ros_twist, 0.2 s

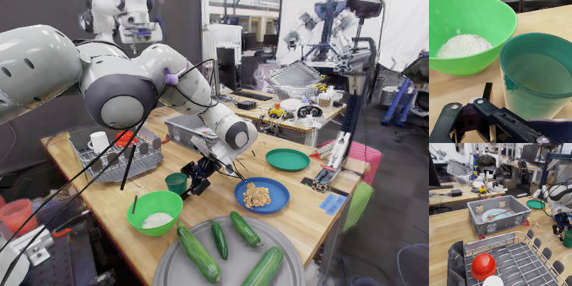R 469 65 35, -86 16 -48, 18 98 0, 88. Camera 235 -523 502, 51 75 -43, 81 -58 -5

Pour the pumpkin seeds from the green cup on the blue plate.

twist: {linear: {x: -0.001, y: 0.001, z: 0.002}, angular: {x: 0.00, y: -0.03, z: 0.00}}
gripper: {position: 0.049}
